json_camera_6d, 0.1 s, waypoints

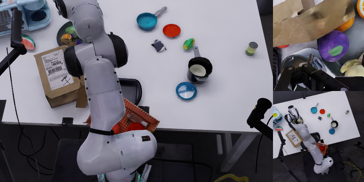R -262 -271 1554, -5 75 66, -9 -66 74, 88. Camera 1293, 0 -52 -86
{"arm": {"position": [-0.262, -0.271, 1.554], "rotation": [-0.994, 0.021, -0.105, -0.093, -0.661, 0.745], "gripper": 0.088}}

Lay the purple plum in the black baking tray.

{"arm": {"position": [-0.264, -0.242, 1.582], "rotation": [-0.995, 0.036, -0.091, -0.092, -0.662, 0.743], "gripper": 0.087}}
